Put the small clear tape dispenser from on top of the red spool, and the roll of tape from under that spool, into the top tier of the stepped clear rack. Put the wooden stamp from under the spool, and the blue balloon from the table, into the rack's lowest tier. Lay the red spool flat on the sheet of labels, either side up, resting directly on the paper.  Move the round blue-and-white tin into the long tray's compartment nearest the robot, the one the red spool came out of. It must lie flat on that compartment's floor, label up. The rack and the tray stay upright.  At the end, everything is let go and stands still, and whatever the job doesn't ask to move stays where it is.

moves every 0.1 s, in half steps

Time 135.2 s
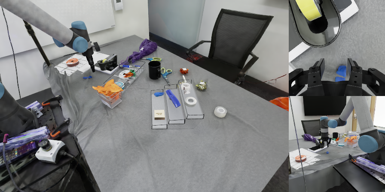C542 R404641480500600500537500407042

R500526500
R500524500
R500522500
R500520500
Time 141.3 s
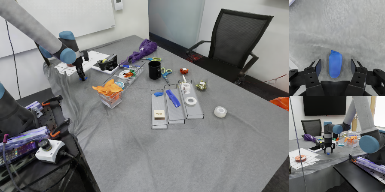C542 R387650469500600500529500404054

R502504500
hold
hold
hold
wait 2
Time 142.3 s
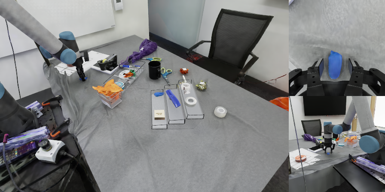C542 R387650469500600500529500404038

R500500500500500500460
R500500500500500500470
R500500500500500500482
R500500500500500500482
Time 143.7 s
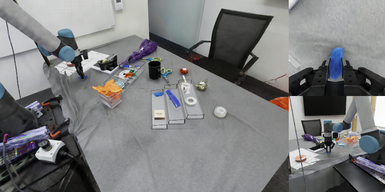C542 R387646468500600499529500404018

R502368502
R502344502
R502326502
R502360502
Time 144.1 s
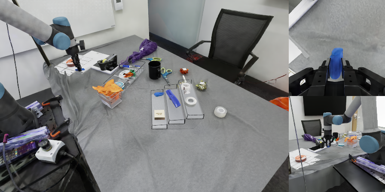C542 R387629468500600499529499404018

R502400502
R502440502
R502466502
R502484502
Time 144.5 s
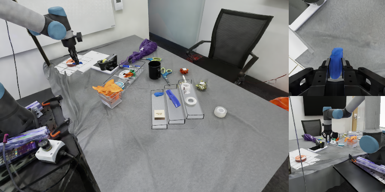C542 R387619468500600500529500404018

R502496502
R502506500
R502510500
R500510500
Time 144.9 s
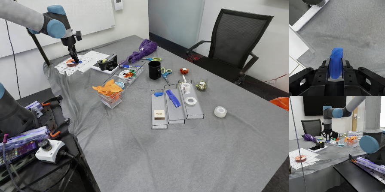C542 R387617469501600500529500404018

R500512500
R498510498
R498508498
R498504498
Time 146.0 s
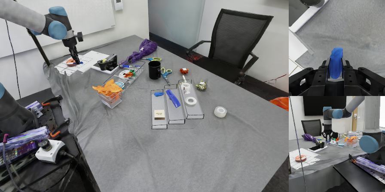C542 R390619468500600500529500404018

R740492483
R714492483
R783494452500502500490
R718496457
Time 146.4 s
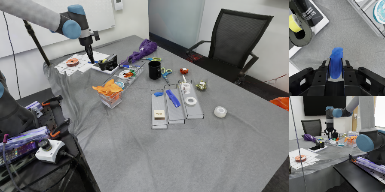C542 R416618466500600500529500404018

R786500414
R720500427
R787506370
R723506391
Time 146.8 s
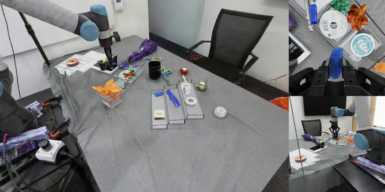C542 R447618456500600499528500404018

R778512329502502500490
R714510360
R753518299
R691514341
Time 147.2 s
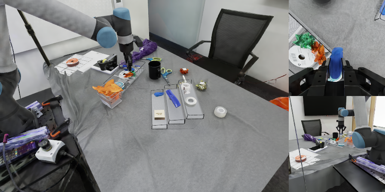C542 R476620438499600500527500404018

R713520288
R658516334
R666520299
R655522292500502498490
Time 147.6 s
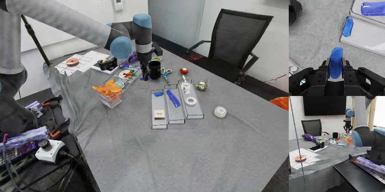C542 R497622415499600500527500404018

R617518335
R591516363
R557510412
R534506447
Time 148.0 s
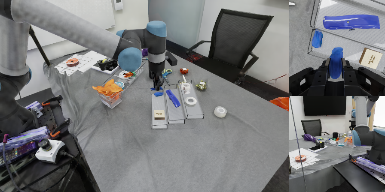C542 R509624398500600500527500404018

R520502472
R511500487
R509500493
R504498496
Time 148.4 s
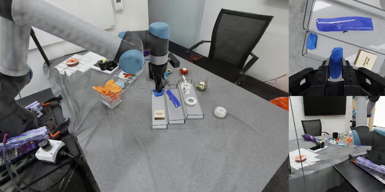C542 R511625395500600500526500404018

R502500500
R500500502
R500500502
hold
R500510502
R500522502
R500534502
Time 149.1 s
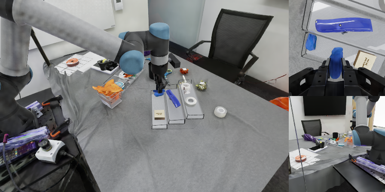C542 R511625395500600500526500404018

R498542502
R496548502
R496550502
R496552502
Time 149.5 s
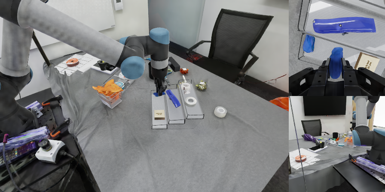C542 R512630395501600500526500404018

R496552502
R496552502
R496552502
R496552502
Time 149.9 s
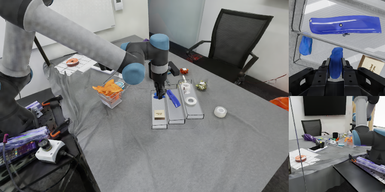C542 R512636395501600500526500404018

R496552502
R494552502
R494552502
R494552502
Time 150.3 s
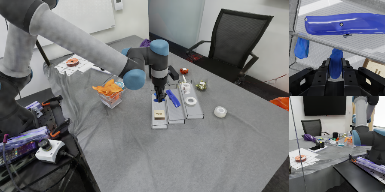C542 R512642395501600500526500404018

R494552502
R494544502
R492534501
R500500500500500500490
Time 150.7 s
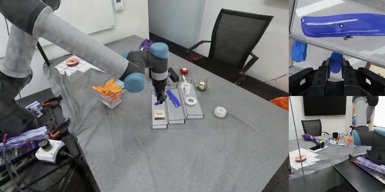C542 R513644395502600500526500404019

hold
R496490500
R494490502
R494490502
R496492500
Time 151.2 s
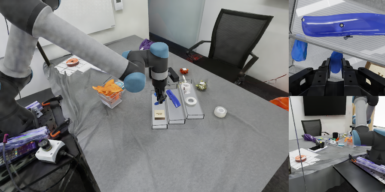C542 R512644395502600500526500404018

R496492500
R496494500
R496494500
R498496500
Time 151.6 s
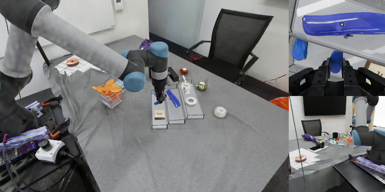C542 R512643395501600500526500404018

hold
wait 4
R498500500500502500490
R496500500500506500490
R494500500500508500490
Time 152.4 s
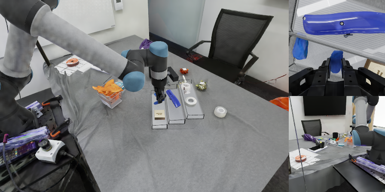C542 R512643395501600500526500403018

R494498500500508500490
R496498500500522500490
R496498500500536500490
R498498500500548500490
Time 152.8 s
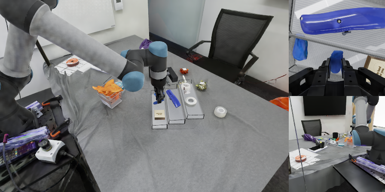C542 R511643395501600500518500402018

R498500500500558500490
R500500500500562502490
R500500500500564502490
R500500500500564502490
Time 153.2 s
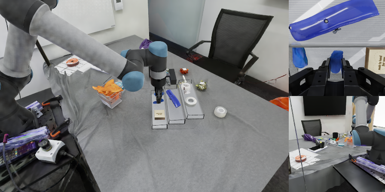C542 R511643395501600500492500400018

R500502500500564502490
R502504502500564502490
R502506502500562502490
R502508502500546500490
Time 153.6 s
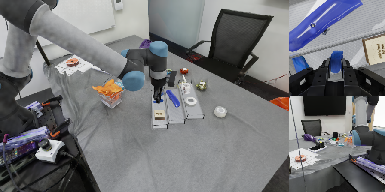C542 R511643395500600500466500406018

R502510502500532500490
R502510502500518500490
R500512502500508500490
R500514502
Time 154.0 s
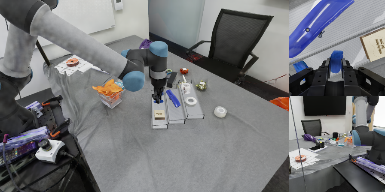C542 R511643395501600500457500410018

R498514502
R498514502
R498512502
R498510502
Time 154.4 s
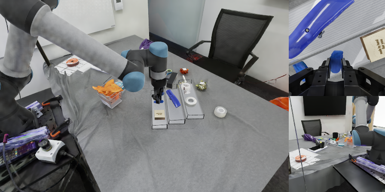C542 R511644395501600500457500410018

R498510502
R498508502
R498506502
R500504502
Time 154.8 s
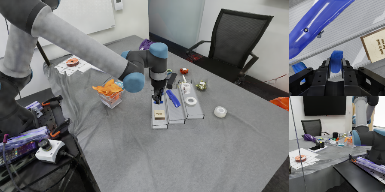C542 R511644395500600500457500410018

hold
R500500500
hold
R500498500
hold
R500498500500500500514
R500498500500500500513
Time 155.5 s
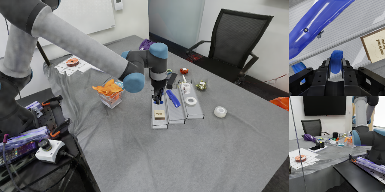C542 R511645395500600500457500410018

R500498500500500500513
R500498500500500500513
R500498500500500500512
hold
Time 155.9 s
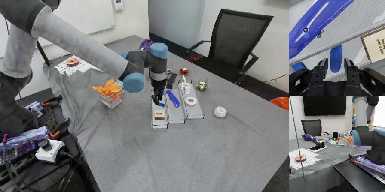C542 R511645395500600500457500410031

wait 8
R502486500
R502474500
R502452500
R502434500
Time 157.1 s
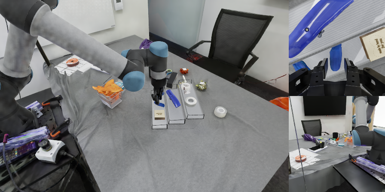C542 R511642395500600500457500410031

R502410500500500500540
R502392500500500500540
R502370500500500500540
R502354500500500500540
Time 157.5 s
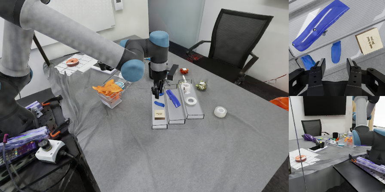C542 R511631395500600500457500410047

R500340500500500498540
R500332500500500498531
R500368500500500498516
R500408500500500500514
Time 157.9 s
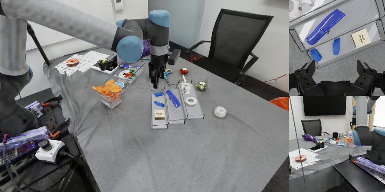C542 R511613395500600500457500410079

R500446500500500500510
R500470500
R500484500
R500490500
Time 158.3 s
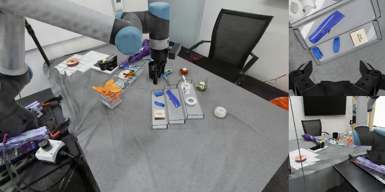C542 R511608395500600500457500410085

R500494500
hold
hold
hold
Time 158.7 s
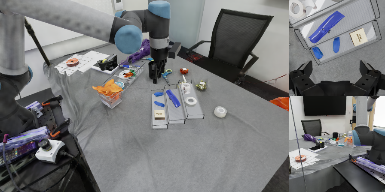C542 R511607395500600500457500410085

hold
hold
hold
hold
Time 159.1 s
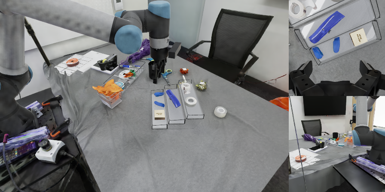C542 R511607395500600500457500410085

hold
hold
hold
hold
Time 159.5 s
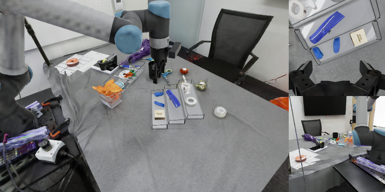C542 R511607395501600500457500410085

hold
hold
hold
hold
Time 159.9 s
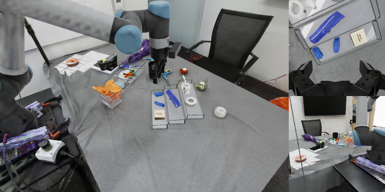C542 R511607395501600500457500410085

done
